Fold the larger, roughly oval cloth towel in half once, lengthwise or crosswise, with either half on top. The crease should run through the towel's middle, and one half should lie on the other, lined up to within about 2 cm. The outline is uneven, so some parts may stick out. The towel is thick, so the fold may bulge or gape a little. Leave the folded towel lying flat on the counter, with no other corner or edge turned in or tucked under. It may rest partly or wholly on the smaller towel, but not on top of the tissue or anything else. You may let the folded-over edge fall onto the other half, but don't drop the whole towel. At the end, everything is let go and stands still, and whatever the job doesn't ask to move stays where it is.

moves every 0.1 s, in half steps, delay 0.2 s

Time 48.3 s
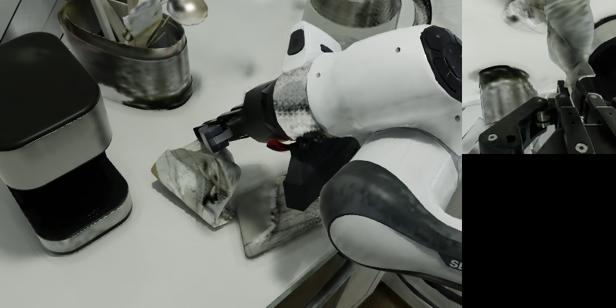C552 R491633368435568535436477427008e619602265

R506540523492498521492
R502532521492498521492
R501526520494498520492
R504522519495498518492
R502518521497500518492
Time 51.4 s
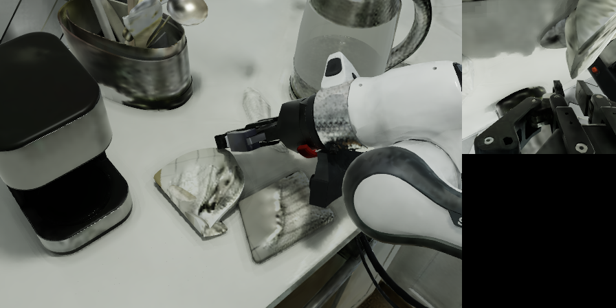C552 R497648377422557527443454432022e622615269

hold
hold
hold
hold
hold
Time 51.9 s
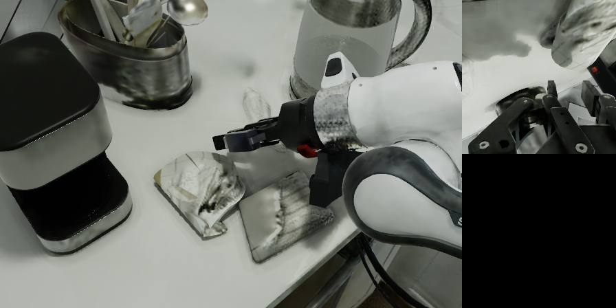C552 R497649377422557527443454432030e622615269

hold
hold
R511490495500500500506
R520482492500500500506
R540462484501500498509
R556442478501498498505
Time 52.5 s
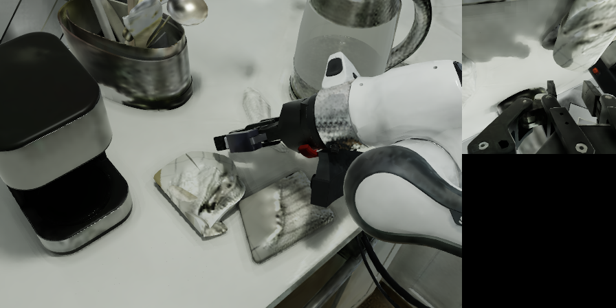C552 R498649377422557526443454432034e624614270

R563428468
R565420462
R546444461
R525470464
R509492470
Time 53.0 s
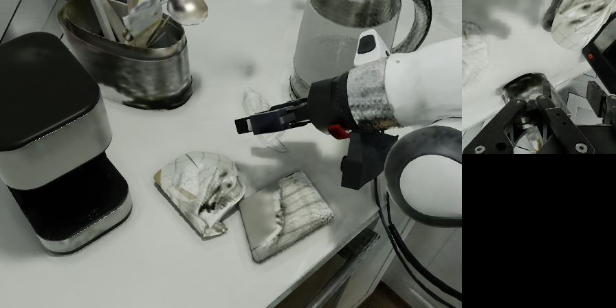C552 R507638377422557526443453433041e636603275

R498500474
R495498482
R496494488
R498492492
R502492494
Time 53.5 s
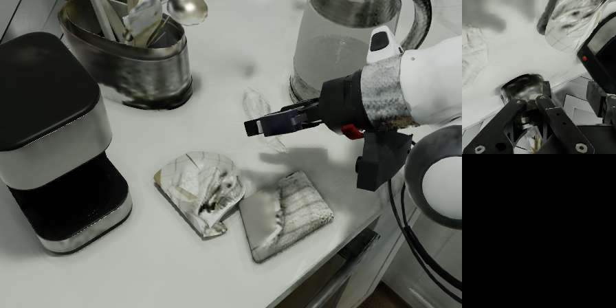C552 R509637374423558525443454432041e642597276

R504494498
R503496499
hold
hold
hold
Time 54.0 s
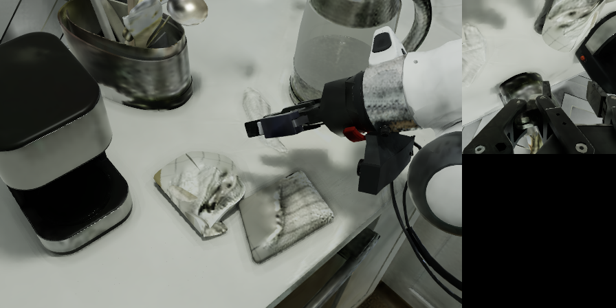C552 R509635373423558526443455431041e643596276

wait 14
R499500504
hold
hold
hold
hold
hold
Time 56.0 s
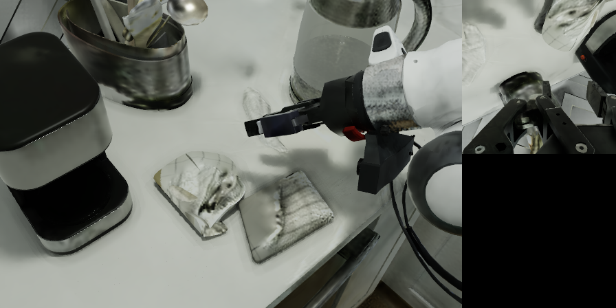C552 R509635373423558526443454432041e643596276

hold
hold
hold
hold
hold
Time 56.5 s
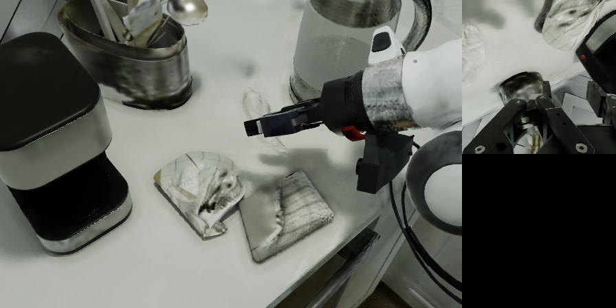C552 R509635373423558526443454432041e643596276

done
